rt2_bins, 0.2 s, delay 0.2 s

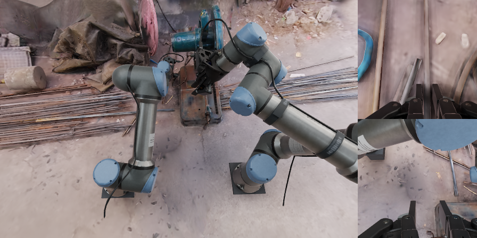R 281 -47 530, 0 50 -87, 100 -1 0, 32. L 768 64 17, 49 -11 -87, -22 -98 0, 15. Camera -196 35 1200, 46 -2 -89, -3 -100 1

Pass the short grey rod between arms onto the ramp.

0 128 128 128 128 128 128 163 130 128 128 128 128 128 212
